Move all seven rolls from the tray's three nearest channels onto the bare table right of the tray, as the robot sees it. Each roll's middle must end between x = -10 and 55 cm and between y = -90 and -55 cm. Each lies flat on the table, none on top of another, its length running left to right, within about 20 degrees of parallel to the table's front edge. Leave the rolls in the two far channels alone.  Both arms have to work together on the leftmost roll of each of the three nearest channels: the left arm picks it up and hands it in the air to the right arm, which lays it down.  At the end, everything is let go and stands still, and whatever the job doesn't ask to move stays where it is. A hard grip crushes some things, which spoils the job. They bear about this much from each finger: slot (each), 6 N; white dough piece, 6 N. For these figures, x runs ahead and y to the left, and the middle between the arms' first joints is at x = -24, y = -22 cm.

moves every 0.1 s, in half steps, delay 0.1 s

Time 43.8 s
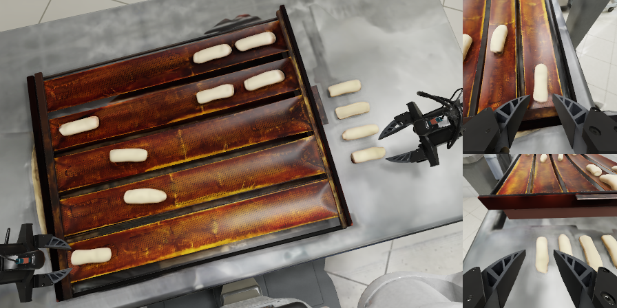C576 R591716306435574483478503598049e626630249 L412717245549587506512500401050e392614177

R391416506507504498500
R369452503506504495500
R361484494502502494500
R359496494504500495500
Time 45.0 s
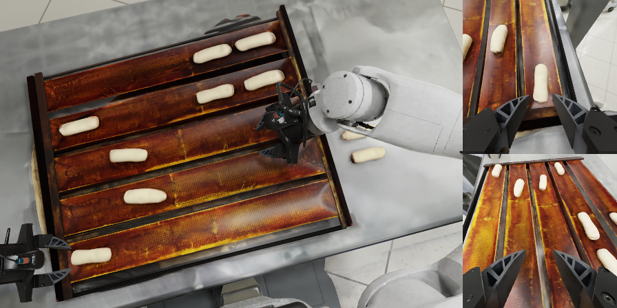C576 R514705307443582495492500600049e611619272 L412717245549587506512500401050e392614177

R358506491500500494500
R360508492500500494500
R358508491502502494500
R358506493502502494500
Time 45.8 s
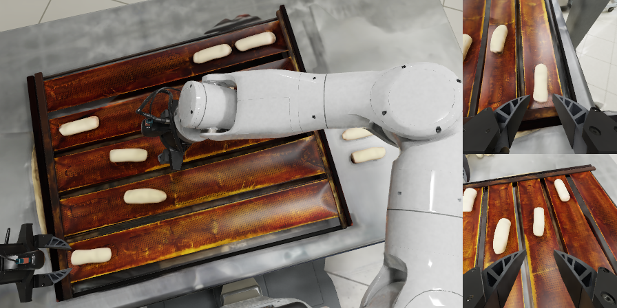C576 R459710306451587498497500600049e563624295 L412717245549587506512500401050e392614177

R410536493
R439528493499502497500
R473514500
R489504495
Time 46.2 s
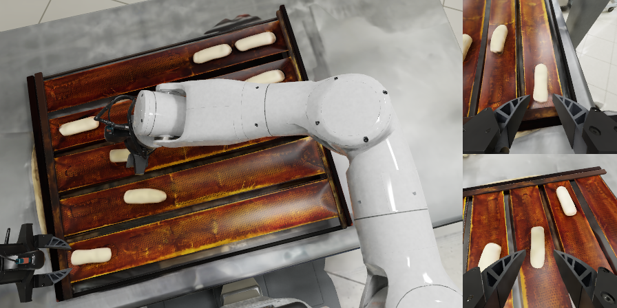C576 R443717306453588500499500600049e545629295 L412717245549587506512500401050e392614177

hold
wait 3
R492514498 L508514502
R488528498 L516526503500502500500
R486538498500500500495 L523536501500504500495
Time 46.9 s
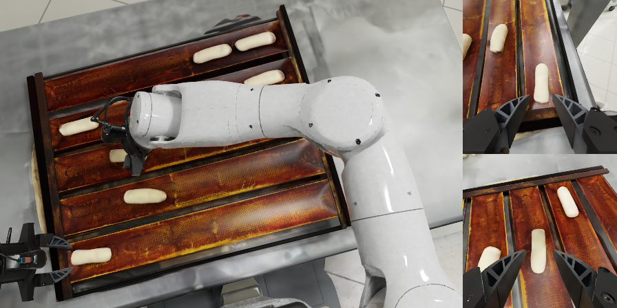C576 R441718305453588499499500600049e543631294 L413719245549587506512500401050e391615178

R486538498500500500495 L523538501500502500495
R486532498500498500495 L521532500499502497495
R488526498501498498495 L517526499499500497495
R493514502503500499495 L506514502500500500495
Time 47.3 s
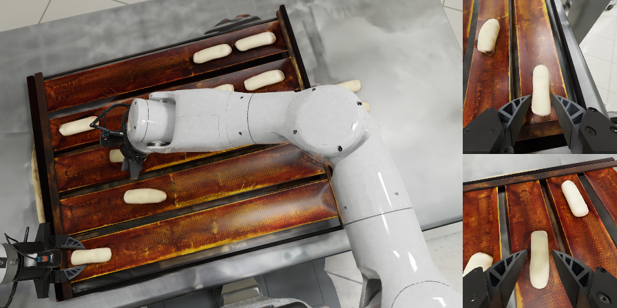C576 R438725305453588499499501600044e539635293 L418725246550586505510500400044e390619180

R498506499502500501495 L501504498499500502495
R501502503500500500495 L498500499499500502495
R502502501500500500495 L497500501500500500495
R501500503500500500495 L496500501500498500495
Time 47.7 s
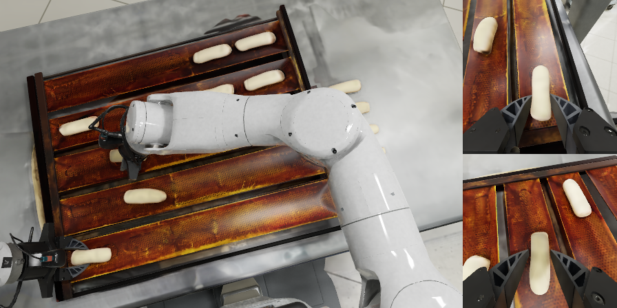C576 R438726305453588499499500600038e538636292 L418727245550587505509500400037e390620181

R502500501500500500495 L497500501500498500495
R502500501500500500495 L498498499500500500495
R502500501500500500495 L498500499500500500495
R500500500500500500495 L498500499500500500495
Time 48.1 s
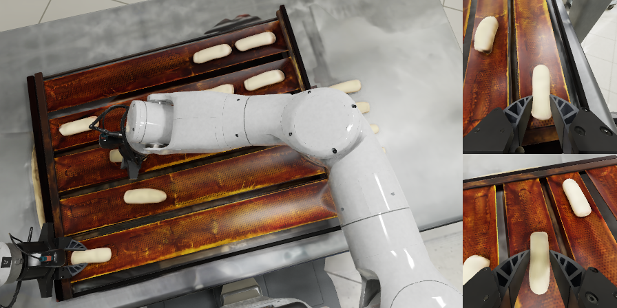C576 R438726305453588499499500600032e538636292 L418727246550587505510500400032e390620181

R499500502500500500495 L500500500500500500495
L500500500500500500509
R500484500500500500509 L500484500
R500468500 L500468500
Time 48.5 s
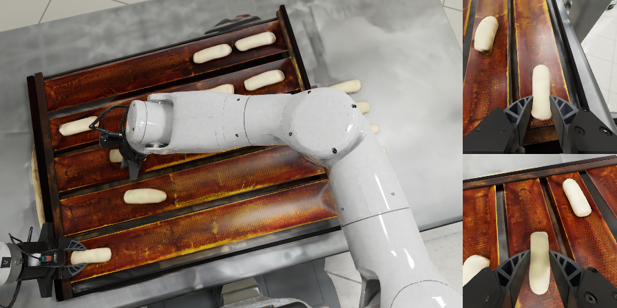C576 R438726305453588499499500600031e538635293 L418726245550587505510500400032e390619180

R497440501 L499440504
R497422501 L497422503
R496430501 L496432505
R496448499 L496452505
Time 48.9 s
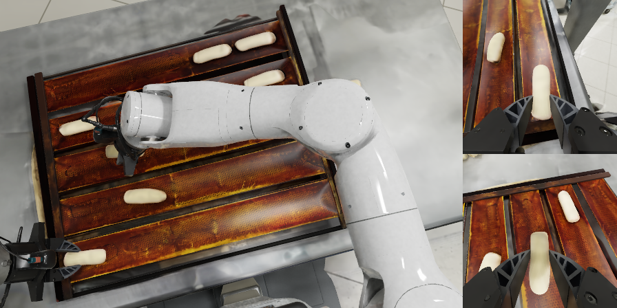C576 R438715305453588499499500600031e540630293 L418715245550586504510499400032e392614177

R499474497e498474499 L499476504
R498488499e496482499 L497490503
hold
R497500495
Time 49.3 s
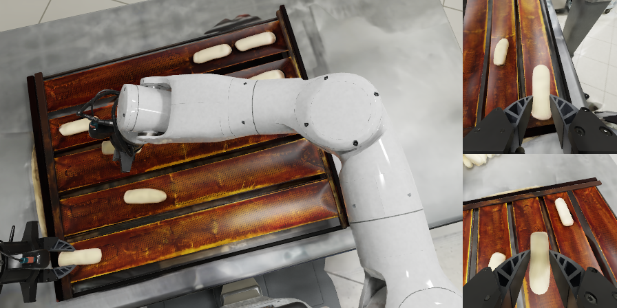C576 R438710306453588499499500600031e541625294 L418711245550587505510500400032e393611175

R497498495
R497498495
hold
hold
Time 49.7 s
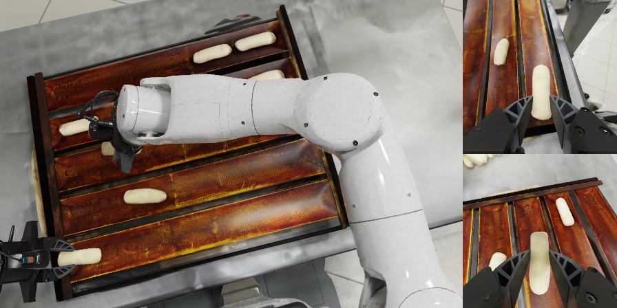C576 R438710305453588499499500600031e541625294 L418710245550587505510500400032e393611175

hold
R518494502 L516494509
R537488501 L530486518501498498500
R577478507502498501500 L561476538502498494500
R606472508500496500500 L583470551502496492500
R628472513499496502500 L602468561503498490500
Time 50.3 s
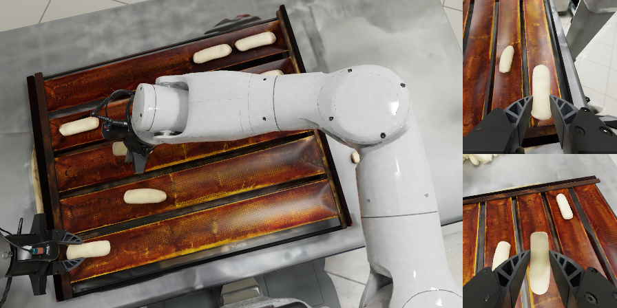C576 R448707305453588498497500600031e551622295 L426707250551586506513499401032e392614177

R635474511 L607470567503496490500
R640480508500496500500e627464477 L614474569504498489500
R638482508e623468467 L616478570505498489500
R640490508500496500500 L618486571505496489500
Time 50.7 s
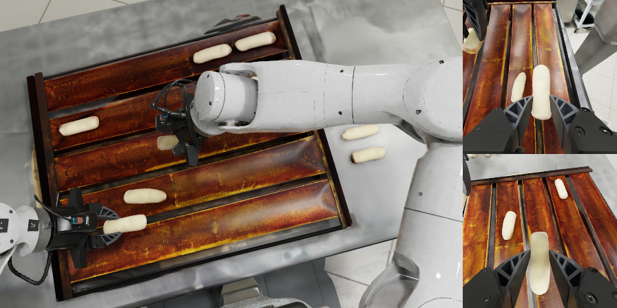C576 R475702307452588497493500600031e576615292 L446702263555583509517499401032e389625185

R638494508 L618490571503498490500
R640498508497498501500 L618494571503498490500
R638498508499498502500 L620492573505498489500
R640500508499498502500 L613496567505498489500e537604589
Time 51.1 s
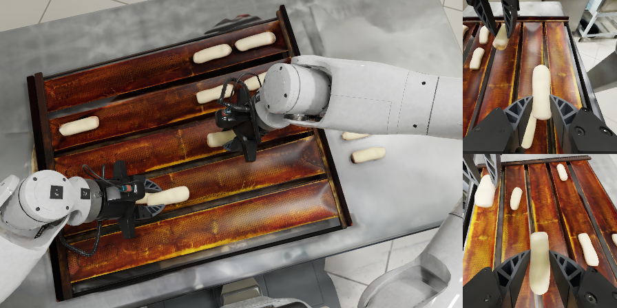C576 R502700308452588495489500599031e598613282 L468701277559580512521499402032e389642201

R636500507 L607496561503498490500e547596584
R637502510499500502500 L584498541501498490500
R636500507499498502500 L560500529500500494500
R636500509499498502500 L527502515
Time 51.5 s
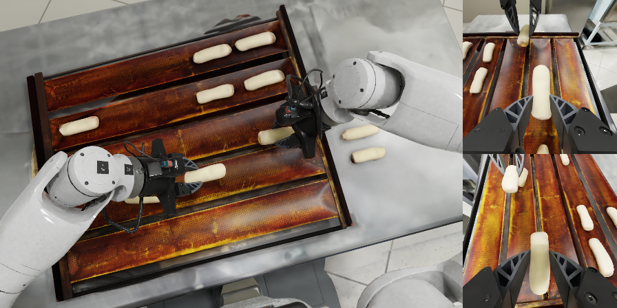C576 R530700309452587493485500599031e616617265 L486700288563576515523500403032e396657215

R635500511 L513500506
R637502511499500502500
R637502511
R637502511499500504500
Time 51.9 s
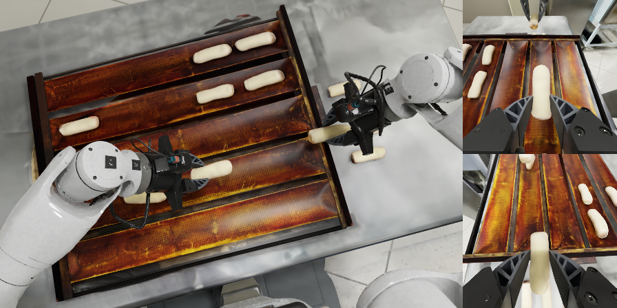C576 R558700310451587491482500598031e626627250 L488700289564576515523499403032e397659217

R635500511
R639500512499500502500 Le494490500
R639500512500498500500 Le494488500
R639506510
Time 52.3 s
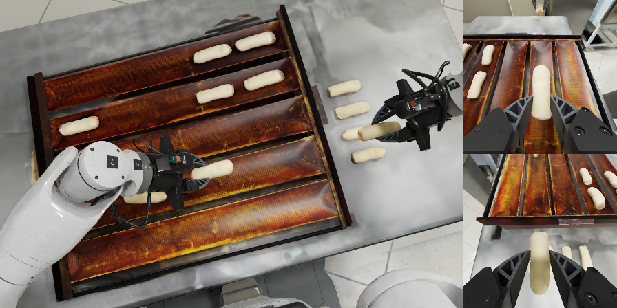C576 R585700312450586489478500598031e628633242 L489700289564576515523499403032e397658218

R638514508500500500500
R620550506
R605580506498500499500
R570608497
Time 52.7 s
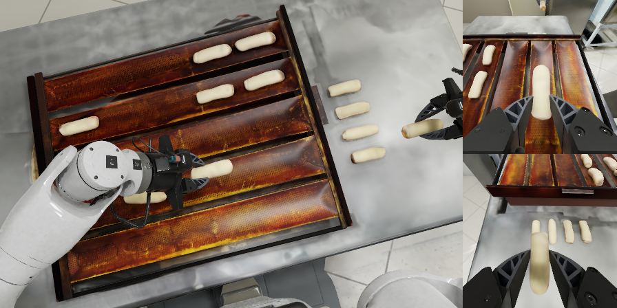C576 R609706314449585489476498597031e627630246 L488700289564576515523500403032e397658218

R542622494495502496500
R518602489493500496500
R514578490495500494500 Le494488498
R508552496 Le494486500
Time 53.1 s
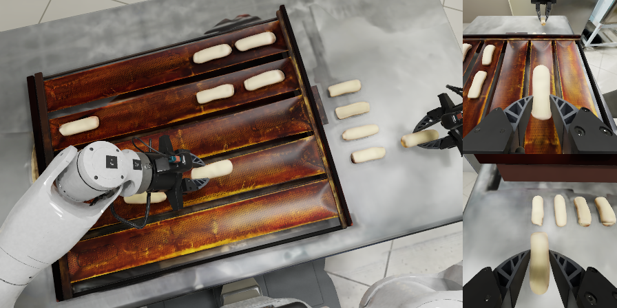C576 R616727314449585489477499597031e621629259 L488700289564576515523499403032e397657218

R507538492
R506520495498500499520
R503508497498500499520
R505502497499500497513
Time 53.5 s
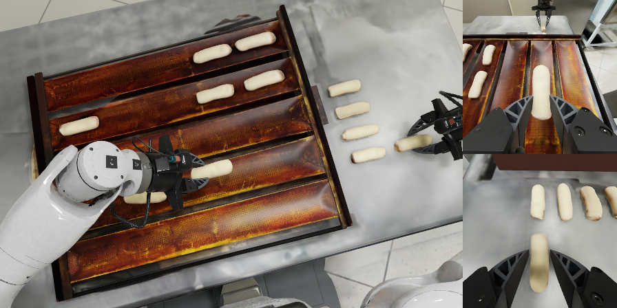C576 R616733314449585489477499597043e619631263 L488700289564576515523500403032e396656218

R503502497
hold
R503502497
R503500497
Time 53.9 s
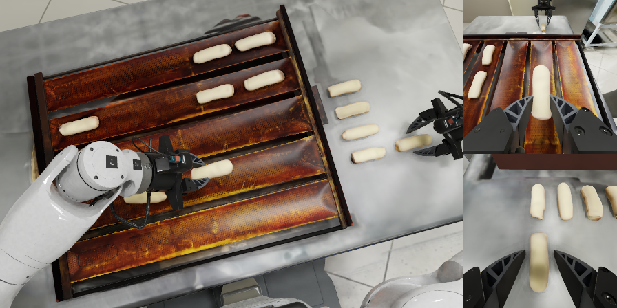C576 R616733314450586488477500597050e619631263 L488700289564576515523500403032e396656218

R503500497
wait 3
R500480500
R498458499
R479422506
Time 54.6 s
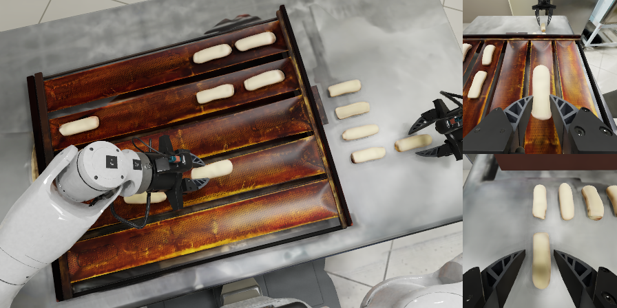C576 R617731313451586487477501597050e620630261 L488700289564576515523500403032e396656218

R462394509501500504500
R447376515504500508500
R446372512505500506500
R442404511506500506500
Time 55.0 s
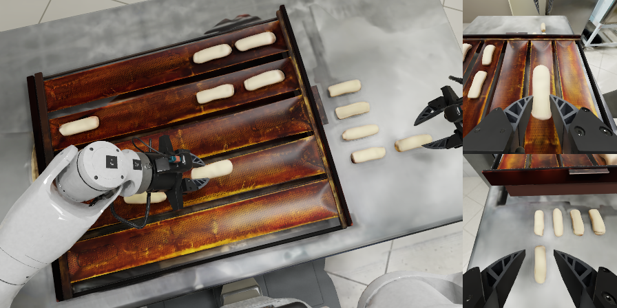C576 R610710313450585486477503597050e626628250 L488700289564576515523500403032e396656218

R451438508509500505500
R475464499502498501500
R476458497502500501500
R467446498497498501500
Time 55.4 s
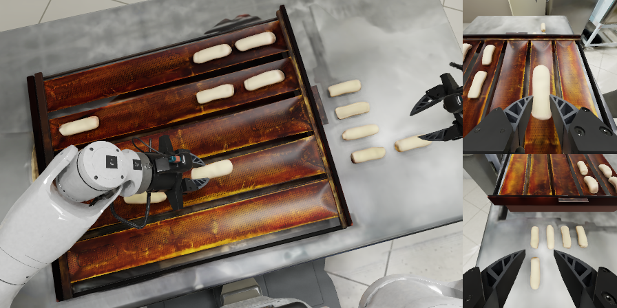C576 R602698314448585489478499598050e628630243 L488700289564576515523500403032e396656218

R425440491
R390436482495496503500
R367456477499494504500
R369484471
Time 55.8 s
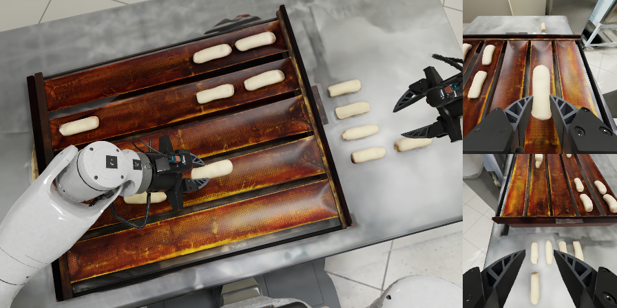C576 R586688312447584488478500598050e628627242 L488700289564576515523500403032e396656218

R366496466e498494506
R366498466501496503500
R364500466
R362498465499496504500
